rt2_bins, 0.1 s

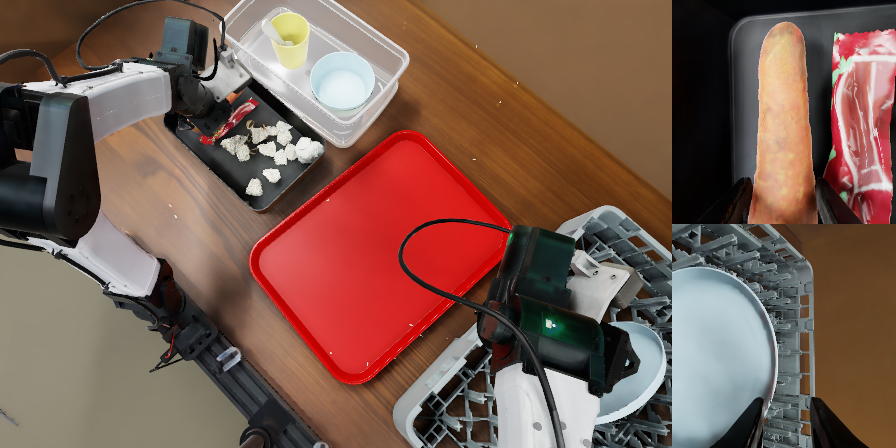R 365 -245 246, 47 -77 -44, -2 -51 86, 24. L 297 463 37, 29 26 -92, 2 -96 -27, 32. Camera 142 4 772, 20 18 -96, 70 -72 1

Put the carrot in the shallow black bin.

0 128 128 128 128 128 128 190 128 128 128 128 128 129 255
